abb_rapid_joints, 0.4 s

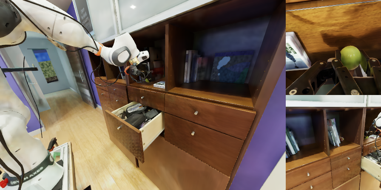R joints 1 3 0 -116 6 153 -5, 696 22 31, 56 8 -83, -7 100 5, 36. Camera 237 -523 188, 55 75 -36, 79 -61 -8
MoveAbsJ [1.1,2.7,0.2,-116.1,6.4,153.1,-5.1], vmax, fine, tool0;
g_MoveTo 36.4;

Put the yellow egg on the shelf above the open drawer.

MoveAbsJ [0.9,3.0,0.6,-117.6,8.9,155.5,-8.1], vmax, fine, tool0;
g_MoveTo 0.0;
